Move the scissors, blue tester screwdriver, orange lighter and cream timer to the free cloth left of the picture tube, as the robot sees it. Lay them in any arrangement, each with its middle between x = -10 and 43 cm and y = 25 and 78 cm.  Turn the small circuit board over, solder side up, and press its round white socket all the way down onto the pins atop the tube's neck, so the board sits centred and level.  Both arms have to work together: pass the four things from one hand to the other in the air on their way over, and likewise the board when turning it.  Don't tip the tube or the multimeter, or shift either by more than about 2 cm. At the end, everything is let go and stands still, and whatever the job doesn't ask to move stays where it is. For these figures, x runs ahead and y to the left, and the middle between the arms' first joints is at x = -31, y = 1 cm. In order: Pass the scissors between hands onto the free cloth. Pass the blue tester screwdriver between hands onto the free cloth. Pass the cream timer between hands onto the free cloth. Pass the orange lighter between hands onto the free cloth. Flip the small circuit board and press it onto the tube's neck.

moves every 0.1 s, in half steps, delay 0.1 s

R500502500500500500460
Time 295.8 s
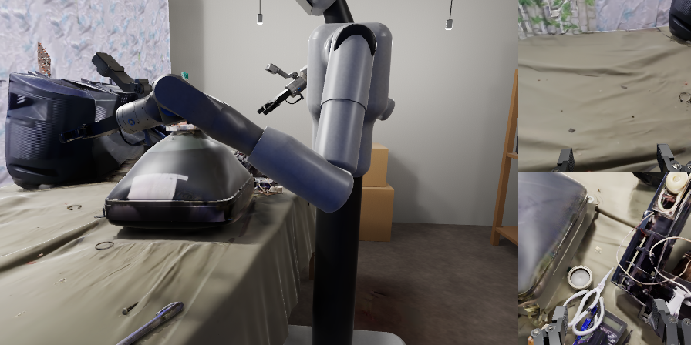C513 R501518611422558477471499596072e615511587 L403523436412527539540498592072e532540410

R497504499500500500460
R497504499500500500465e515474503
R500502500500500500484e515474503
R503506501501500497494
hold
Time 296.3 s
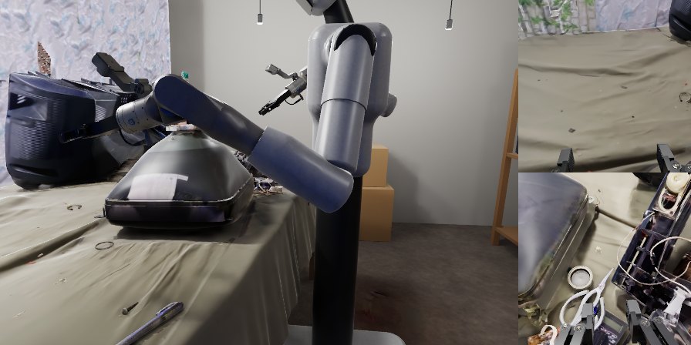C513 R501519611422558477471499596027e617508587 L403523436412527539540498592072e532540410

hold
hold
hold
hold
R498502501e500500500
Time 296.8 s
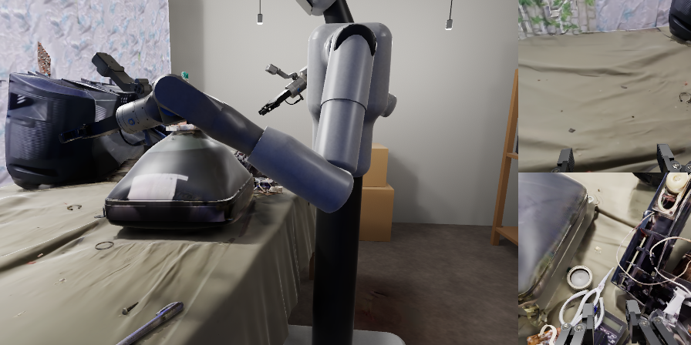C513 R500519611422558477471499596027e616509587 L403523436412527539540498592072e532540410

R491506505498504501500e497504499
R482514510497508504500e495510498
R474524514496512505500e492516498
R467532516495516503500e489520497
R461540517492518502500e485524497
R458548514492518502500e482528496
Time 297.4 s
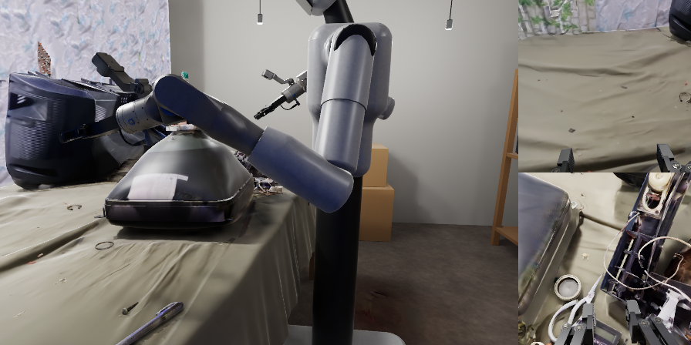C513 R493526615418555485483501598027e614512587 L403523436412527539540498592072e532540410

R455556513492520502500e479530495
R453562510493522499500e478532494
R454568503492522498500e474534494
R454572495494522497500e474534494
R455576488494520494500e471534493
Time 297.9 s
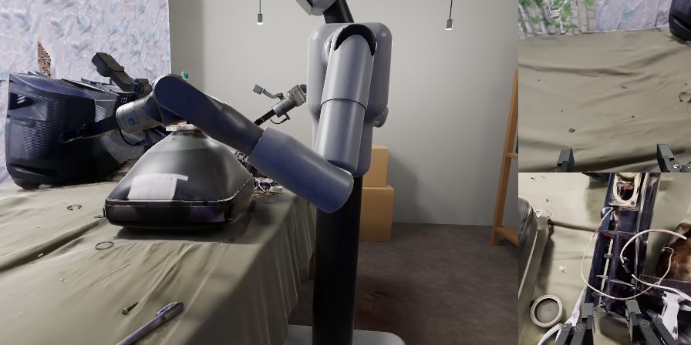C513 R482542618417556500503506600027e608520586 L403523436412527539540498592072e532540410

R457578480493518492500e468534495
R461576474495518491500e467534493
R464574467498516488500e467532493
R467570461499512487500e466530496
R471562456502510487500e468528495
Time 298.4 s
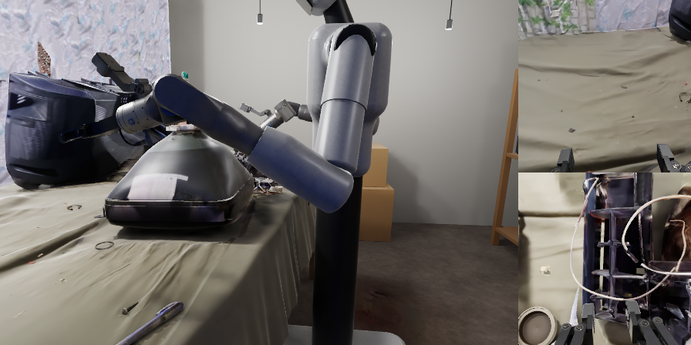C513 R473561613424564512520506598027e601527585 L403523436412527539540498592072e532540410

R476556456503508489500e469524494
R479548454503506489500e469522494
R483542457505506488500e472520495
R485534460506504490500e474518494
R490526465505502493500e478514494
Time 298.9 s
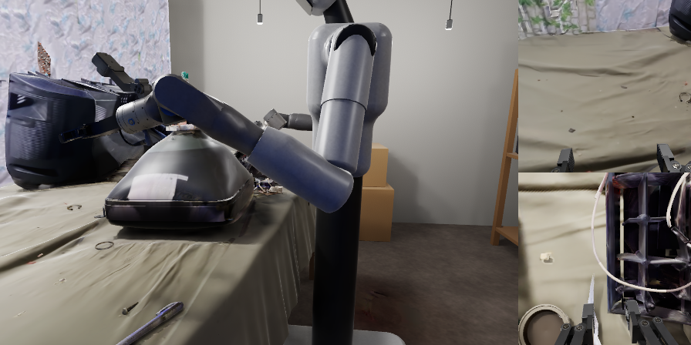C513 R468573604433571521527498596027e594532585 L403523436412527539540498592072e532540410

R493520470503502494500e484510495
R495514478504500495500e487508498
R495508487e492506498
R497504495e496504497
hold
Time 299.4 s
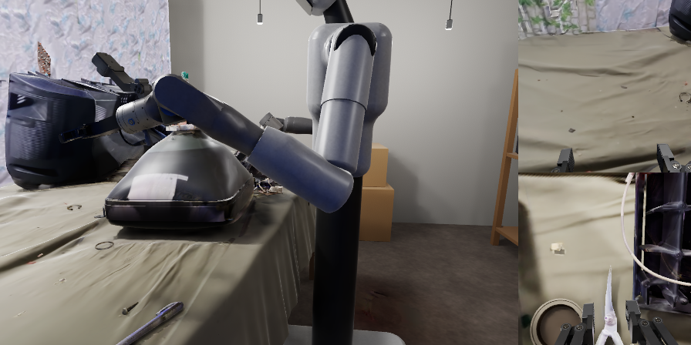C513 R467576599435572523527494596027e591534584 L403523436412527539540498592072e532540410

hold
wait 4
R500508500
R503516501
R503520501
R503522501
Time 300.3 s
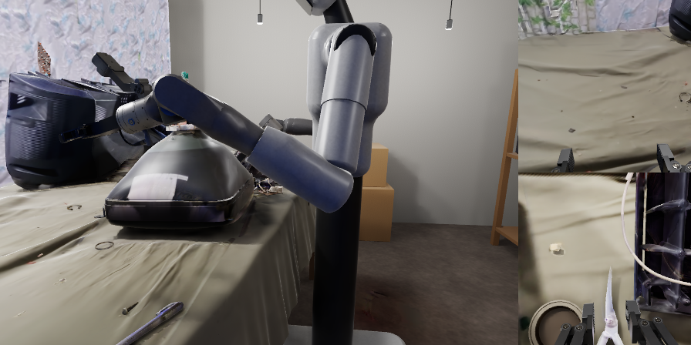C513 R467578599435572523528494596027e591534584 L403523436412527539540498592072e532540410

R504520503e503486521
R504520503499498498500e504484523
R505522504
R503522501
R504520500
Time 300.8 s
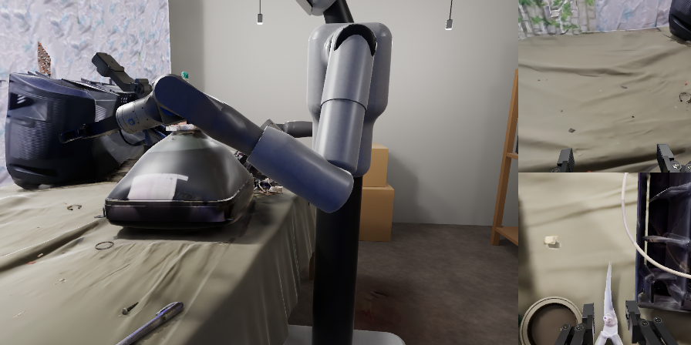C513 R467582600434572523527494596027e591532587 L403523436412527539540498592072e532540410

R506526499
R500500500500500500500
R500500500500500500500
hold
R502506499
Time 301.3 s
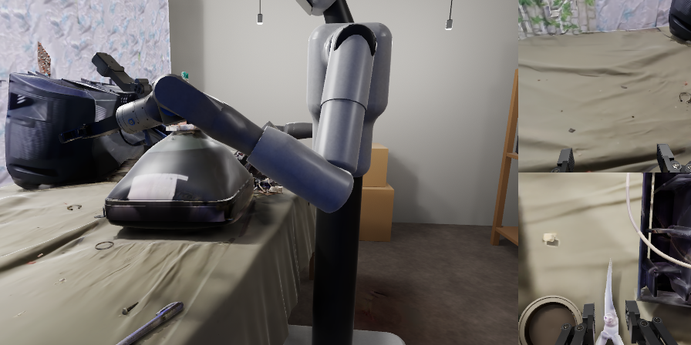C513 R468585600435573523527494596027e591532587 L403523436412527539540498592072e532540410

hold
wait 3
R500502500500500500495
R501504502500500500495
R502506499
R502508499
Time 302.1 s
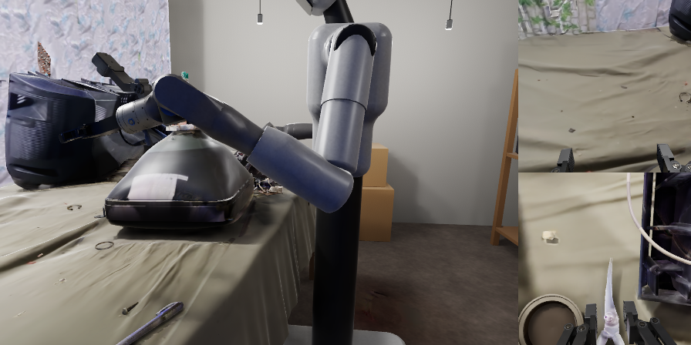C513 R468585600435572523527494596023e591532587 L403523436412527539540498592072e532540410

R502508499
R503508501500498500500
R503508501
R503506501
R502506499
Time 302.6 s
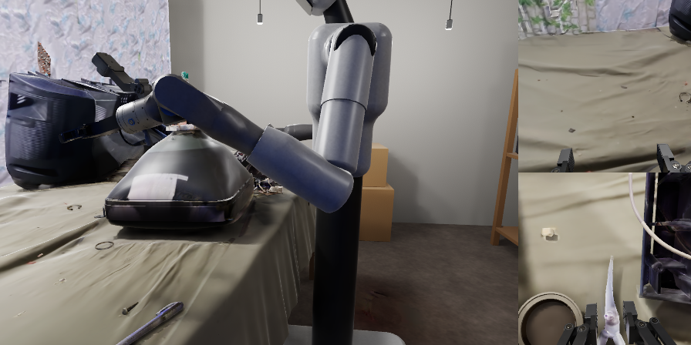C513 R468587600435572522526495596022e592532587 L403523436412527539540498592072e532540410

R501506502
R501506502
R500506500
R500506500
R500506500
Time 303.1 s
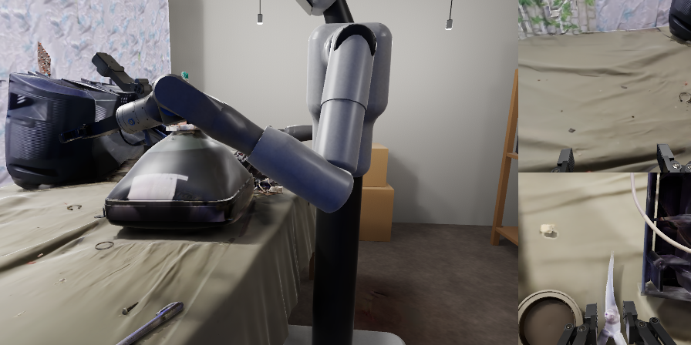C513 R468589600435573522526494596022e592532587 L403523436412527539540498592072e532540410

R500506500
R500506500
R500506500
R500506500
R500506500
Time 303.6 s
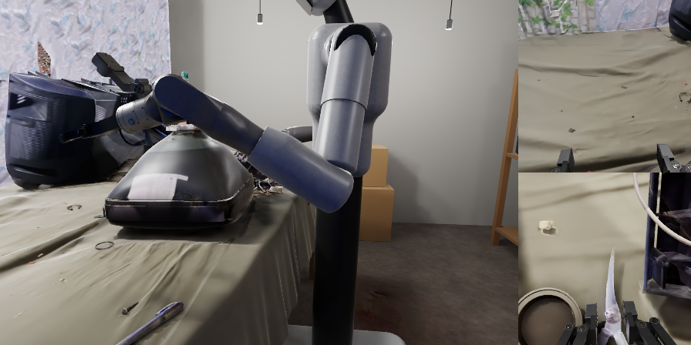C513 R469590600435572522526494596022e592532587 L403523436412527539540498592072e532540410

R498506501
R498506501
R498506501
R500506500
R500506500
